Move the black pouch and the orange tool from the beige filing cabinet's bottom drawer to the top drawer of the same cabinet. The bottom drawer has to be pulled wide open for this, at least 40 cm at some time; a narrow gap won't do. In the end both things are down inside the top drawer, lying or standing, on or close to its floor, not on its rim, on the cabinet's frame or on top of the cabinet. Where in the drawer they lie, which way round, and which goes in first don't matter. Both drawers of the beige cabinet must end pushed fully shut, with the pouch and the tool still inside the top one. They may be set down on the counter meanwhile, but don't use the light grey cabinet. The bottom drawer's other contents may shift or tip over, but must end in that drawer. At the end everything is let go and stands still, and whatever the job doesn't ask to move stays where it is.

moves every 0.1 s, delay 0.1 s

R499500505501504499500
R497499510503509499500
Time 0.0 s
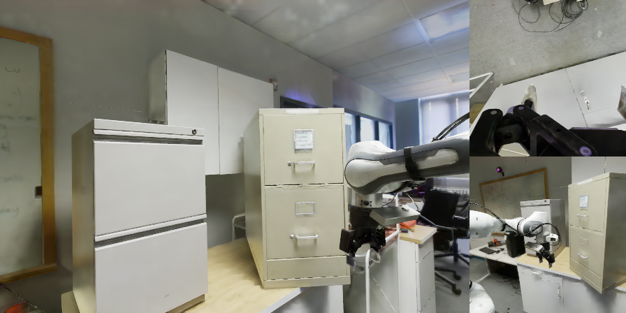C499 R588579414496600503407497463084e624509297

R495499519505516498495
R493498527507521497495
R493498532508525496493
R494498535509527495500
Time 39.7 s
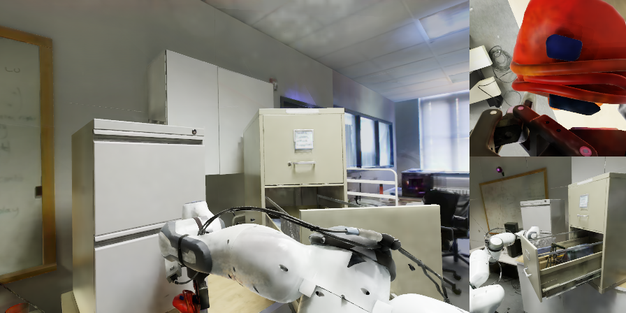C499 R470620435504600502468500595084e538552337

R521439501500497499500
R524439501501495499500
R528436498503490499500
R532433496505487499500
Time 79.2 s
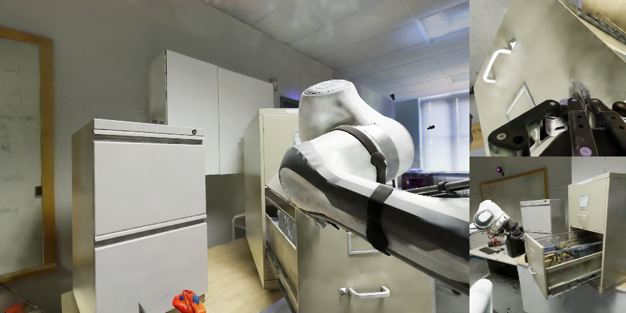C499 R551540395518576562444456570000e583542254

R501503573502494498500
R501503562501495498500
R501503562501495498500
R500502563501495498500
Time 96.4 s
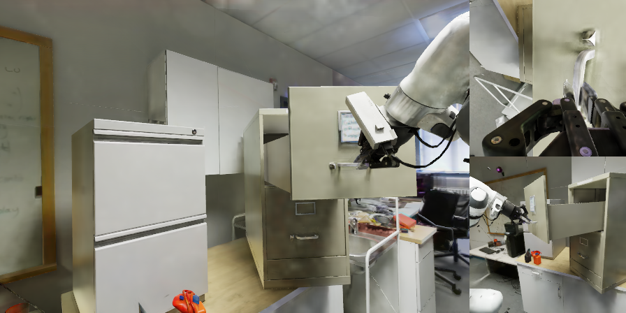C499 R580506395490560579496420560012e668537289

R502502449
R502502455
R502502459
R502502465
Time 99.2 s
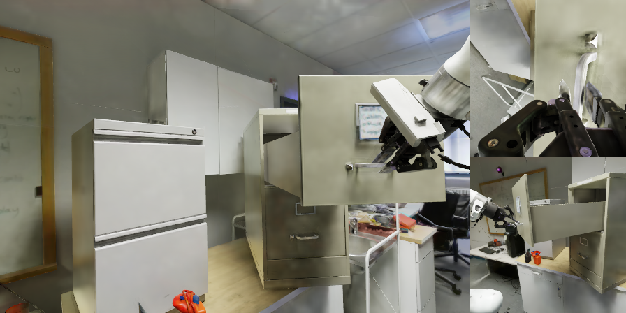C499 R580506378488561578494421561025e671543284

R489481473500501499500
R479482469499502498500
R478487475498503497500
R471495484497504497500
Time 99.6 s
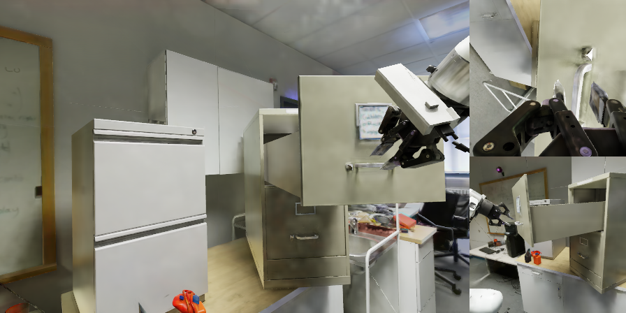C499 R576503371483561577492421561031e669541285

R466500491496505497500
R461504493495505498500
R470502495497506498500
R468502496497506499500
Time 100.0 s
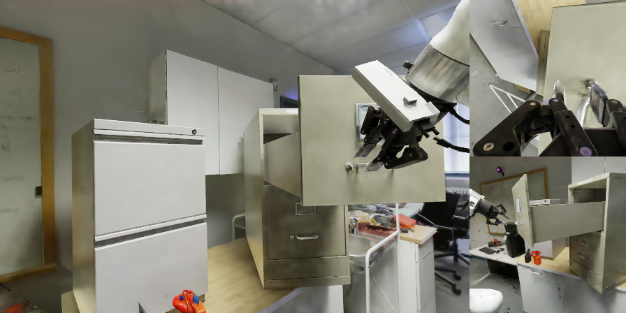C499 R565504368483565574488424564031e664535286

R466502496497506499500
R460503495497505500500
R468501497498505500500
R466502499498505500500
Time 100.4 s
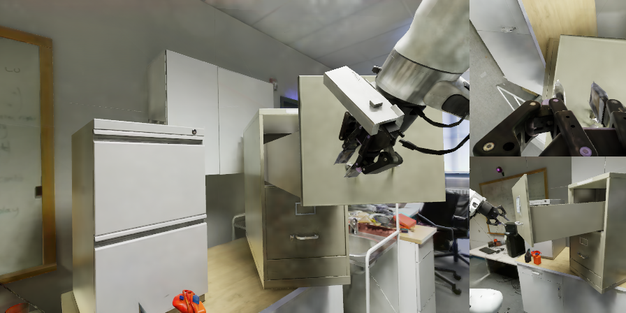C499 R552507367484569570485428568031e658527289

R463503501498505500500
R458505502497504500500
R466503502498505501500
R464505504498505501512
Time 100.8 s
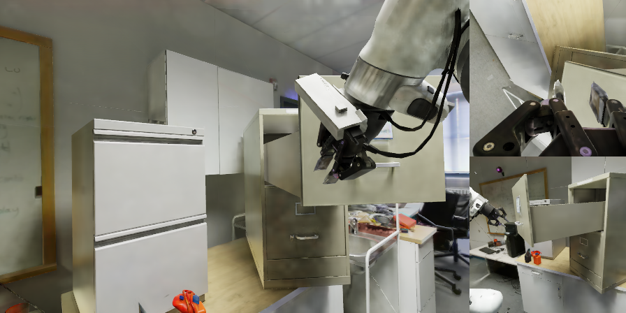C499 R541510367485573567483431571031e651521291

R462506505498504501512
R458509506497504500509e463482499
R467506505498504500500e468486496
R466508508498505500516
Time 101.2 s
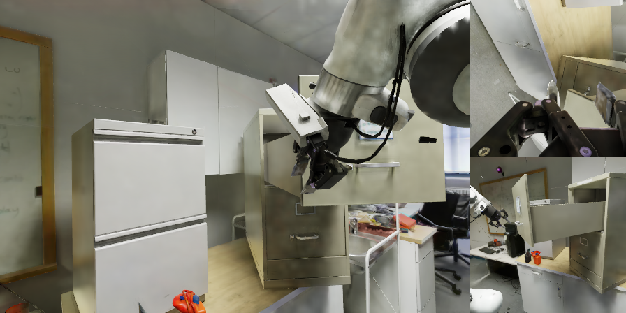C499 R532514368485576564481435573043e645517294

R465509510498504500516
R461512511497503500517
R468509509498504501509
R468510510498504501517
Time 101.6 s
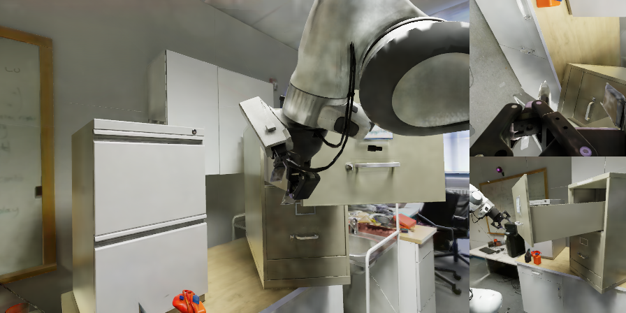C499 R521518370486579560480438576059e637513296

R470510510498504501516
R471510510498504501513
R474509510498504501505e472493501
R479506508499504501500e476495499
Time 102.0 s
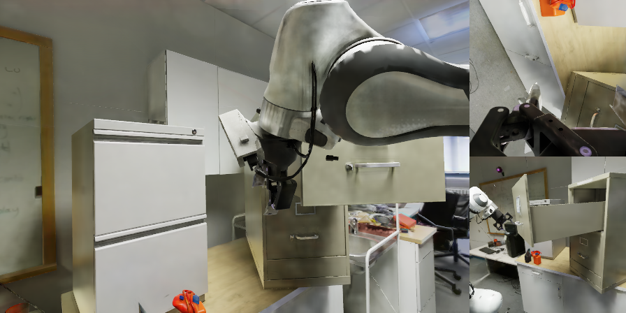C499 R513523373486581557479442578076e630510299

R483503506500504501509
R486501505501503500509
R488500504501503501506
R490500504501503501500
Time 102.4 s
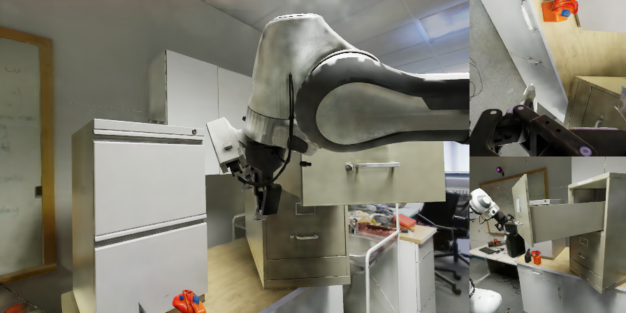C499 R508526375486583555479444580084e625508301

R491500504501503501500
R491500503501503501500
R491500503501503501500
R492499503501503501500
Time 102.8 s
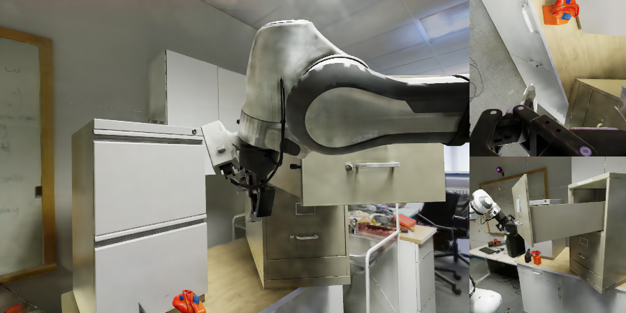C499 R505527376486583554478445580084e623507302

R495498502501504501500
R497497501501504501500e492500492
R498496500502504501500e493501491
R499496500502503501500
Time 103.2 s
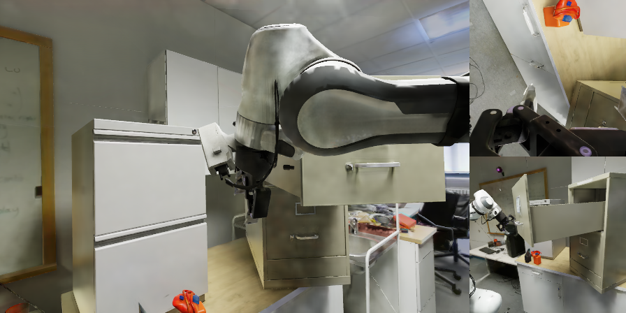C499 R504528376486584553478445581084e622507302

R500496500502503501500
R500497500502502501500
R501498500
hold
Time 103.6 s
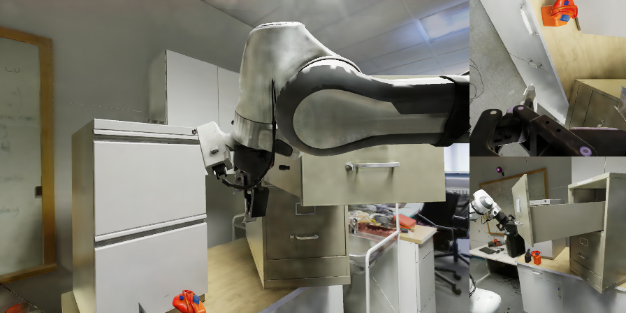C499 R503527377487583554480444581084e620507301

R502499500
R502499500
hold
hold
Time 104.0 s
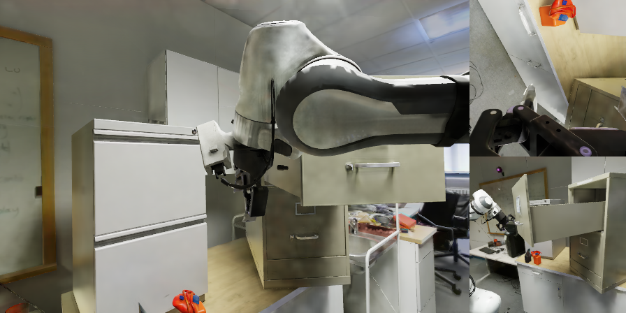C499 R503527377487583555481444580084e620507300

hold
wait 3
Re494502487
Re488505474
Re481508462
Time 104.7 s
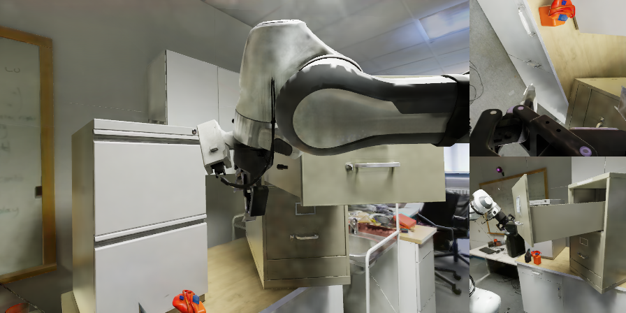C499 R503527376487583555482444581084e619508299

R502501500e478511457
R503499500e476514456
R503499500e474516457
R502499500e471518458
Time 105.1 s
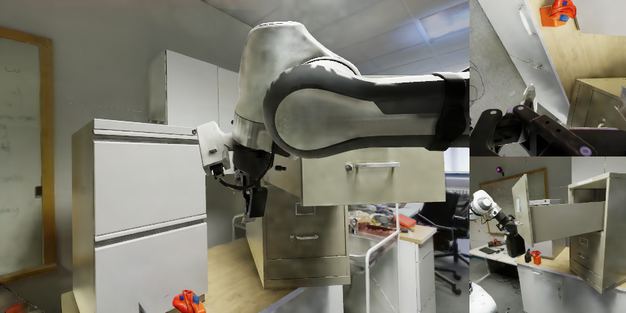C499 R503527376487583554482444581084e614510288

Re468519461
Re465521463
Re464522467
Re462523470
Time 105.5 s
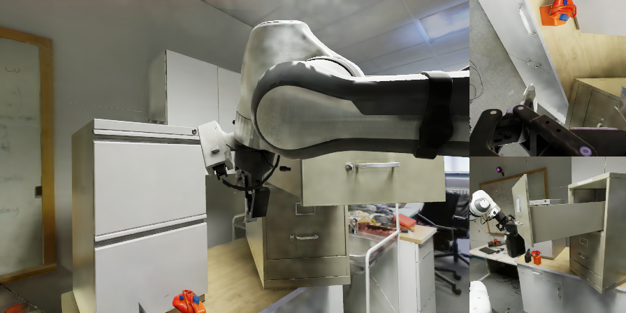C499 R503527376487583555481444580084e604517275

Re462524472
Re461526475
R502500497e460527477
R502500496e459529480
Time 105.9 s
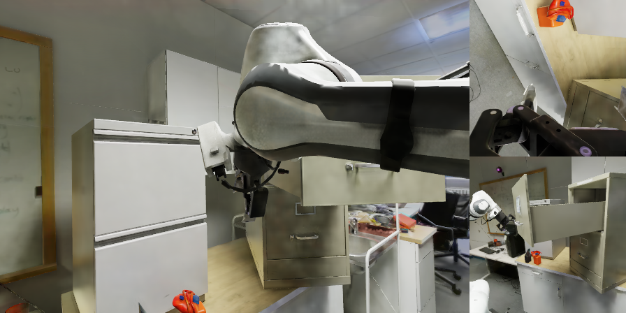C499 R503527377486582555481443580084e594524267

R501498496e458529483
R499497498e457530487
R499496499e457530491
R499496501e457530495
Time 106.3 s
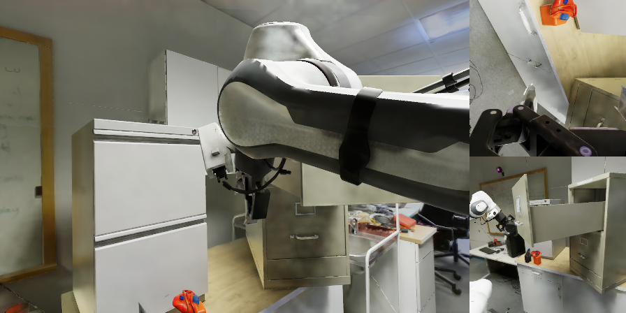C499 R504528376487583555481444580084e584532263

R499497501e458530498
R500497501e459531500
R502496501e460531502
R502496500e461532505
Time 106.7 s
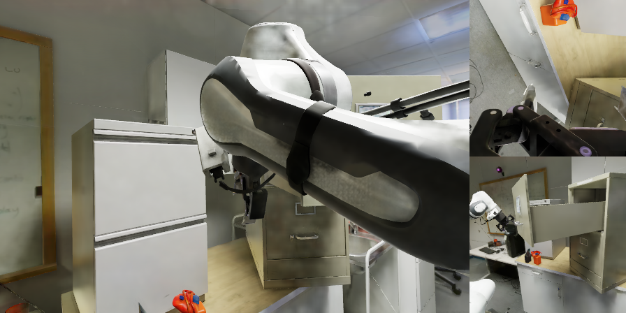C499 R503528376487583555480444580084e572540261

R502497500e464529506
hold
hold
hold
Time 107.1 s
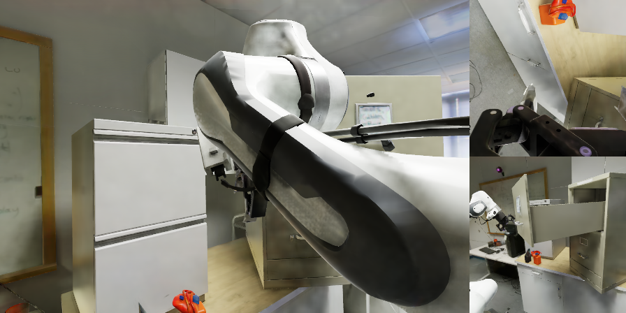C499 R503527377488582556481443580084e562548262

hold
hold
hold
hold
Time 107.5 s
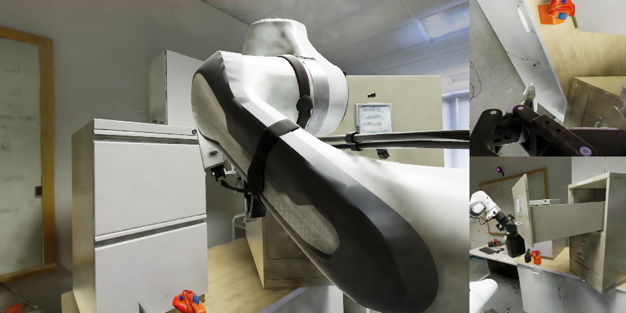C499 R503527376487582556481443580084e561550263

R494509509496500500500
R488517516494499500500
R481526524492498499500
R476531529491498499500
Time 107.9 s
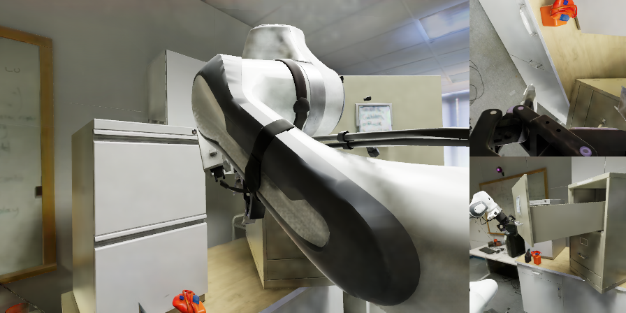C499 R502530378487584553481445581084e560549264

R474529530491498499500
R472528531491497499500
R471526531492496500500
R470526531491496500500
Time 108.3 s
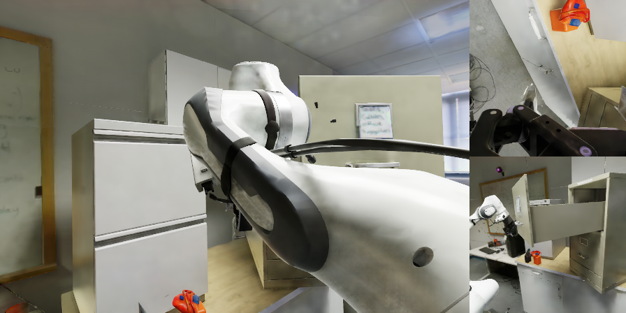C499 R496541387488589543479455587084e555546272

R469527531492496501500
R469528532492496501500
R469529532492496502500
R470530531491496502500
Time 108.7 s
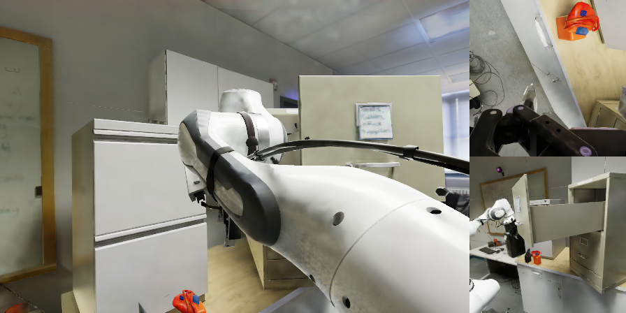C499 R490551397487593534476464590084e551542281

R471530531491496502500
R471530530491495502500
R471531530492495503500
R472532529492495503500
